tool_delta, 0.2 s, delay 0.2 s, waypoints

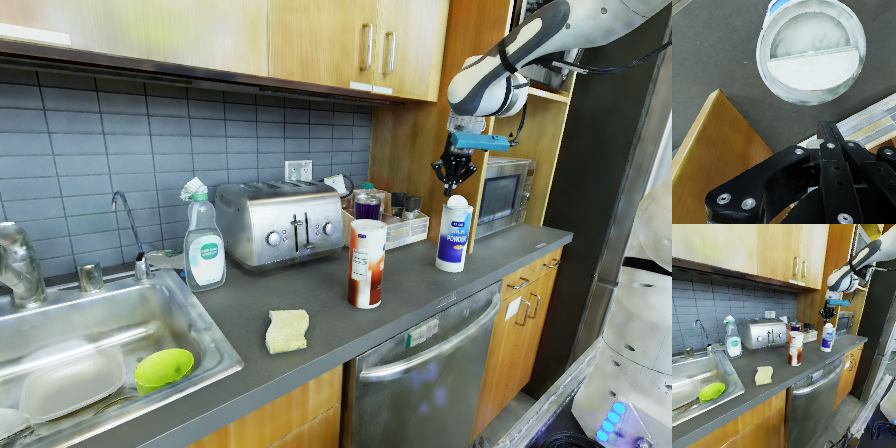R 326 159 918, -5 98 17, -99 -4 -10, 0. Camera 494, 1 28 96, 100 -4 0

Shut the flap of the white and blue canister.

R522494500501500500501
